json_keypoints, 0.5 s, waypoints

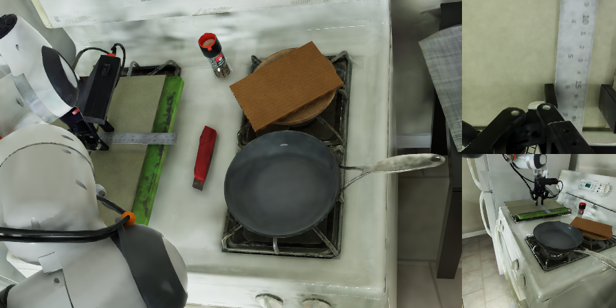R 701 257 71, 1 0 -100, -98 21 -1, 41. Camera 109 -230 901, 50 22 -84, -5 -96 -28
{"arm": {"points": [699.3, 257.7, 190.9, 730.5, 251.2, 71.3, 671.2, 263.7, 70.5]}}

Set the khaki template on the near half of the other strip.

{"arm": {"points": [695.5, 257.6, 225.7, 727.4, 251.7, 106.3, 668.5, 264.4, 105.1]}}
